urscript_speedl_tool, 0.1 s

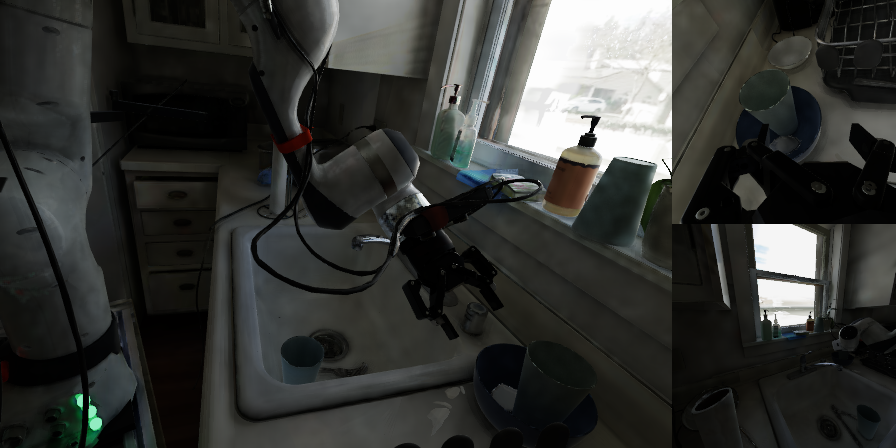R 252 332 411, 55 56 -62, -83 31 -46, 88. Camera 479, 5 42 91, 99 -11 0

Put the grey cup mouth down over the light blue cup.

speedl(in_tool([-0.027, -0.012, 0.060, 0.38, 0.19, -0.51]), a=5)
rq_move(0)
